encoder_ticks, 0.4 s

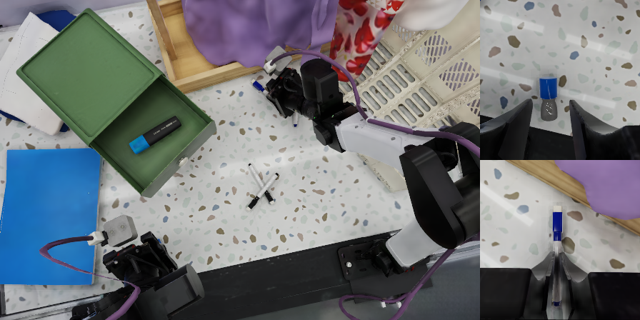R joints 16 109 50 24 -16 -12, 430 -136 19, 68 48 -56, 58 -81 1, 8. L joints -72 58 38 -67 -39 -87, 119 193 83, 61 15 -78, 28 -96 3, 44. Camera 147 -4 758, 18 -3 -98, -21 -98 0
2230,3285,2616,2319,1867,1914,8,1229,2708,2478,1289,1605,1053,44

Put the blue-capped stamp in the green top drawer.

2229,3285,2613,2315,1865,1915,0,1226,2717,2474,1284,1594,1049,44
